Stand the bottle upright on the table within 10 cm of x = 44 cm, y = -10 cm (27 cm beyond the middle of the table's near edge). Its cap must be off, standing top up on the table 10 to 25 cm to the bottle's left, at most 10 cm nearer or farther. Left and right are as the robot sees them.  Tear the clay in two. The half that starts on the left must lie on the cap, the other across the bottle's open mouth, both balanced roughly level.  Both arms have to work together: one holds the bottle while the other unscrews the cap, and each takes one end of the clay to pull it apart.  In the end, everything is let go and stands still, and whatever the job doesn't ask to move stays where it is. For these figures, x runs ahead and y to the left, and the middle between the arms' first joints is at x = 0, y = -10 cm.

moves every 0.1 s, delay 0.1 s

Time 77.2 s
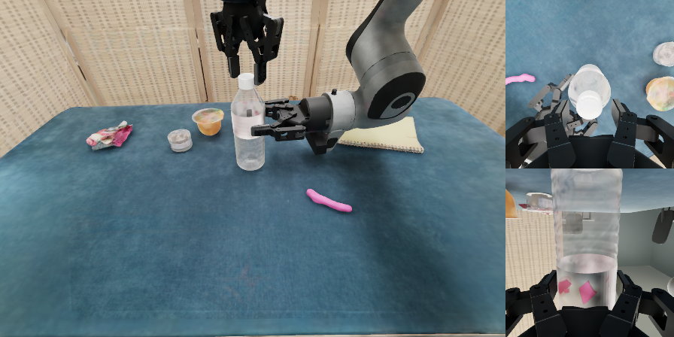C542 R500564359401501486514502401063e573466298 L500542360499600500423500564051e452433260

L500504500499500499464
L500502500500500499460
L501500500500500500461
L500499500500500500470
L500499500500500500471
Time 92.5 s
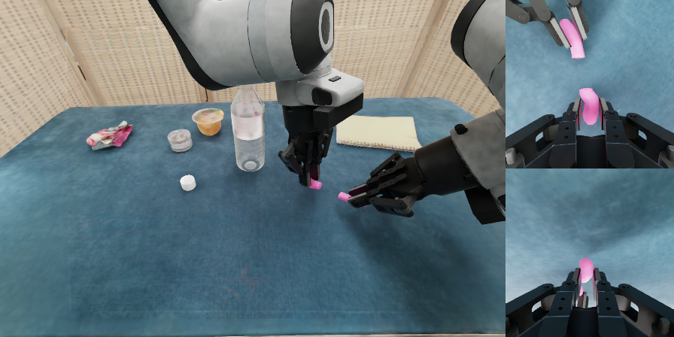C542 R549583321438575525463500407014e567432259 L531584334516597482425500434021e466447276

R500496501 L498496500
R500498501 L498498500
hold
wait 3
R499492502 L494499497
R498484502 L488500493
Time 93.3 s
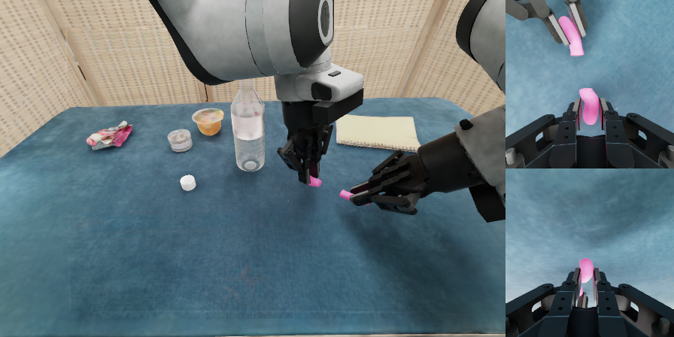C542 R549581321438575525463500407014e566431256 L530583334515597482424500435021e465446275

R493474505 L479500489
R488469506 L474500487
R485468509 L473500485
R492481505 L485499491
R491484506 L486499493
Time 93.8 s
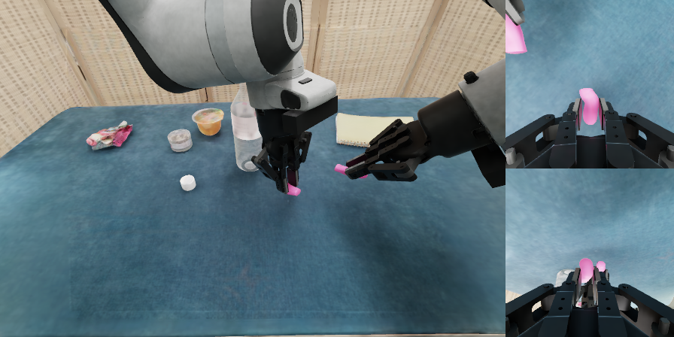C542 R545567325438574525463501407014e563427242 L518583329515597482424499435021e460441271

R487480509 L482500493
R481470514 L472500491
R486479509 L481499494
R488483508 L483499497
R487479511 L480500498
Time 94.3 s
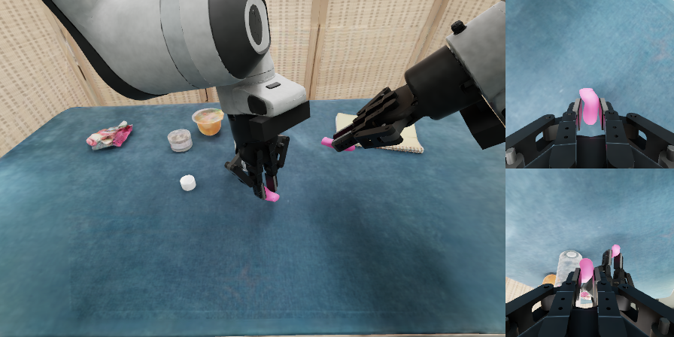C542 R538556329438574525463500407014e561426233 L508582325515597482424499435021e456438267

R481470515 L470501498
R486479509 L479499499
R487484509 L481499502
R484480513 L477500505
R478473517 L466501507
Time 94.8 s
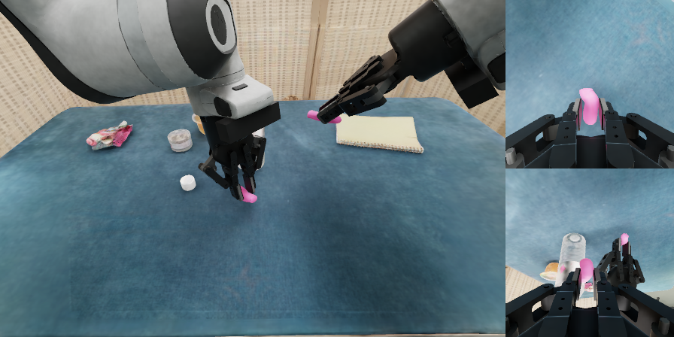C542 R531545335438574525463500407014e560426228 L496583325515597482424500435021e453436266

R485483509 L478500504
R487487509 L484499506
R484484513 L481499510
R478479517 L472499513
R476485517 L472500515
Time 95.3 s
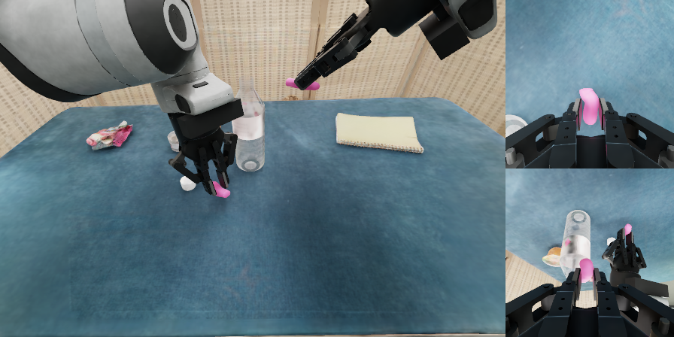C542 R522534342438574525463501407014e558426227 L482583330516597482425500434021e449435266

R477491519 L477500516
R481494516 L484501513
R479498516 L482501513
R480501516 L482501513
R482501515 L485501511
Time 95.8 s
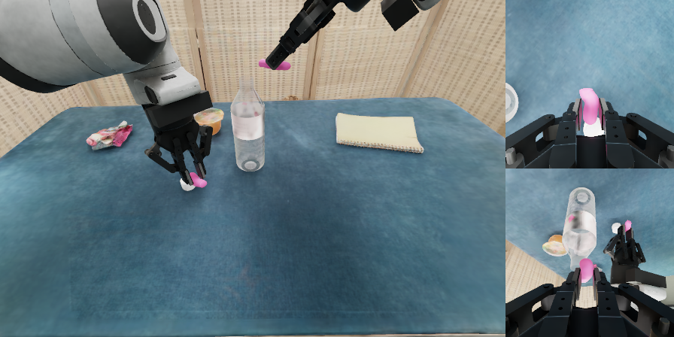C542 R511530350438575525463500407014e557426232 L471582337516597482424500434021e446436269

R485502512 L488502509
R489502509 L493502508
R486502510 L491502509
R489502508 L492502507
R493502506 L497502504
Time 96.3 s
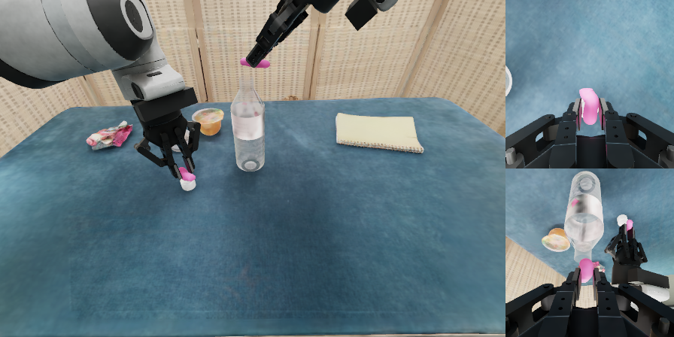C542 R504531355438575525463500407014e556427240 L464583341516597482424500434021e444438271

R493502505 L500503504
R492503505 L499503504
R492503505 L499503504
R493502505 L498502504
R494502504 L499503503
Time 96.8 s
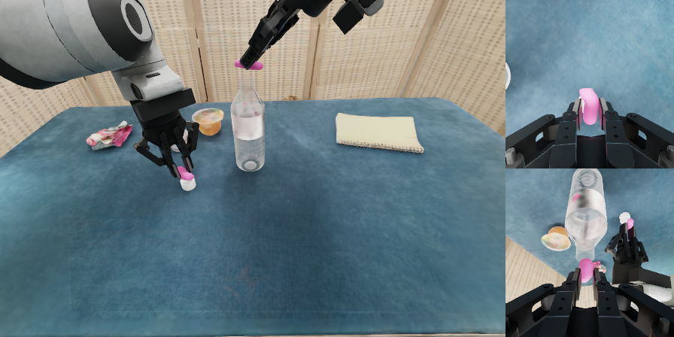C542 R501532358438575525463500407014e556428243 L464584342516597482424500434021e444439273

R495504503 L500504502
R497503502 L500503501
R498501502
R498499501
hold
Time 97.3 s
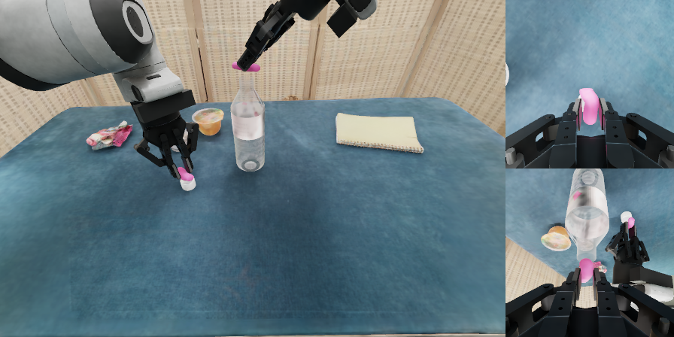C542 R500533359438575525463500407014e556428245 L463585343516597482424500435021e444439273

hold
hold
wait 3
R501502499 L501501500
R502504498 L501502500
R502506498 L501504500
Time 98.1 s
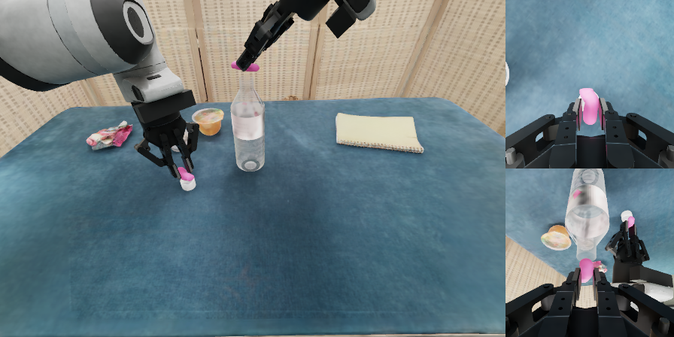C542 R500534358438575525463500407014e556428245 L464585343516597482424500435021e444439274

R502507499 L501505500
R501505500 L501504500
R501505500 L500503500
R500503500 L500502500
R500503500
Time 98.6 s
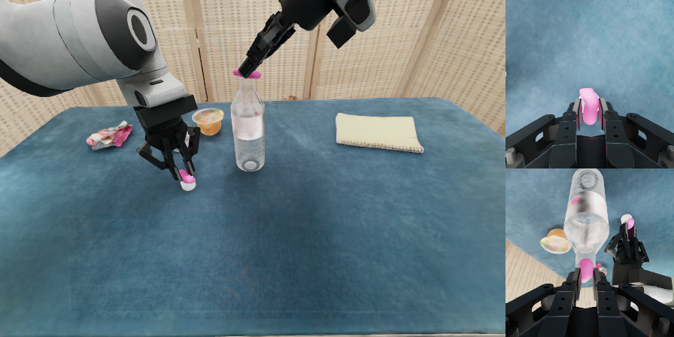C542 R501537358438575525463500407014e556428246 L464587343515597482424500435020e444440275

hold
hold
hold
hold
R500499500500500500523 L500500500500500500519
R500499500500500500523 L500500500500500500519
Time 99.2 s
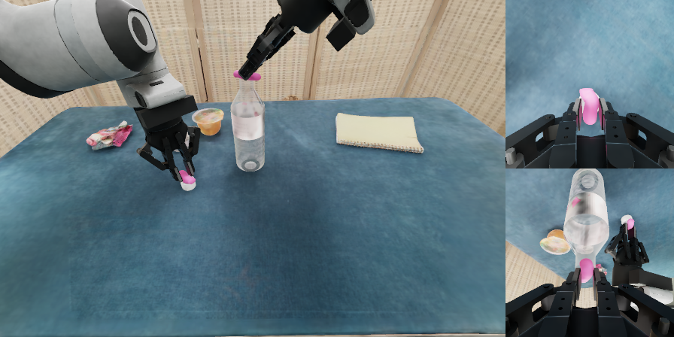C542 R501537358438575525463500407014e556428247 L464587343516597482424500435020e444440275

R500499500500500500522 L500499500500500500519
R500499500500500500513 L500499500500500500511
R502496499 L500496500
R503494498 L499493501
R509483495 L498479502
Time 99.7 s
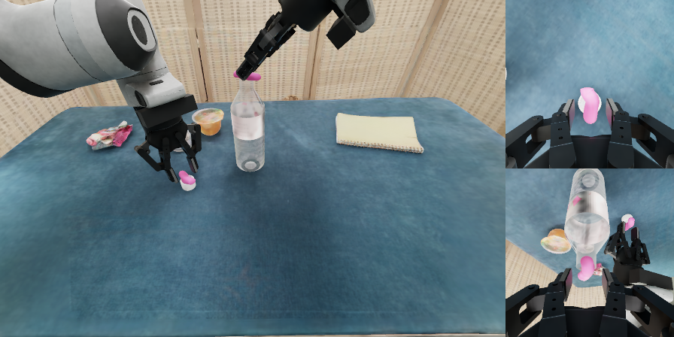C542 R501536358438574525463501407036e556428245 L464586343516597482424500435039e444440274

R515474493 L496468503
R519466492 L494458504
R519466491 L493458504
R514478493 L495472503
R509487495 L497483501
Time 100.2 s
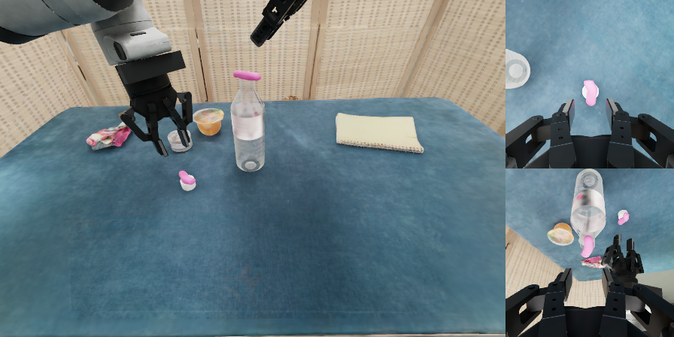C542 R508521355438574526463501407036e557426234 L462569346516597482424501435039e442434265

R504498498 L498496500
hold
hold
hold
hold
hold
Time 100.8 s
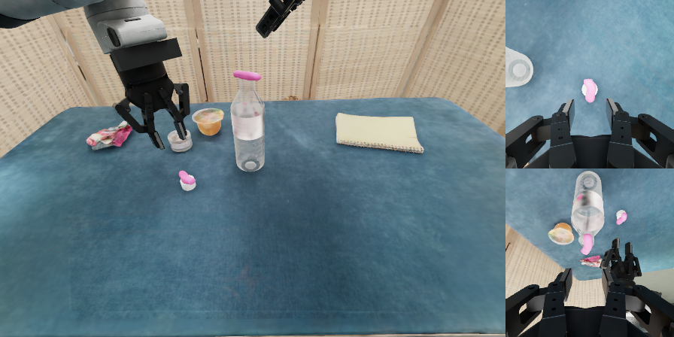C542 R510519354438574525463501407036e557426231 L461566346516597482424500435039e442433263

hold
hold
hold
hold
hold
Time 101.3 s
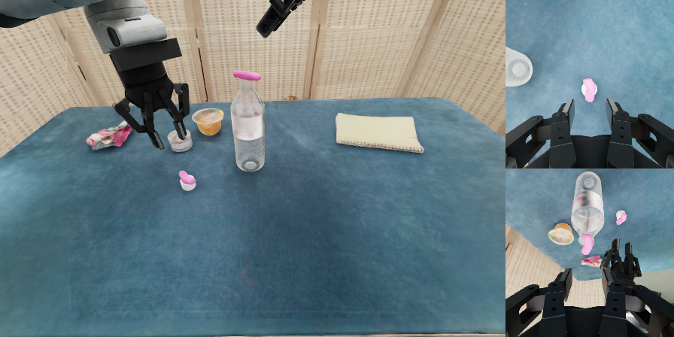C542 R510519354438575525463500407036e557426231 L461566346516597482424500435039e442433263

hold
hold
hold
hold
hold
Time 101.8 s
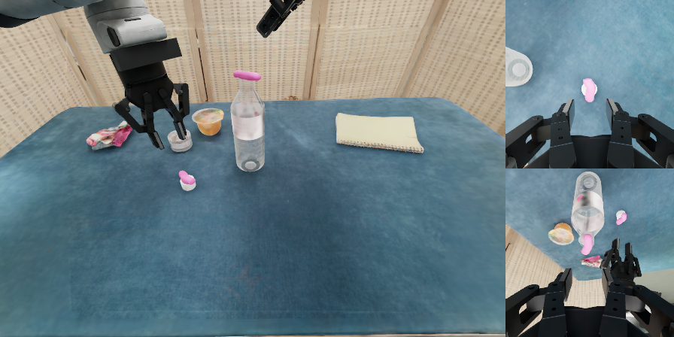C542 R510519354438575525463500407036e557426231 L461566346516597482424500435039e442433263

hold
hold
hold
hold
hold
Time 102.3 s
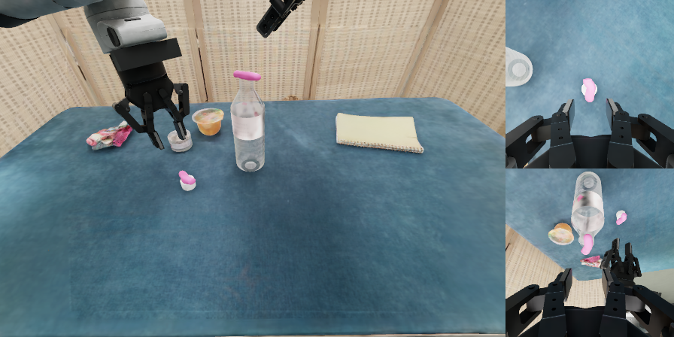C542 R510519354438575525463500407036e557426231 L461566346516597482424500435039e442433263

done
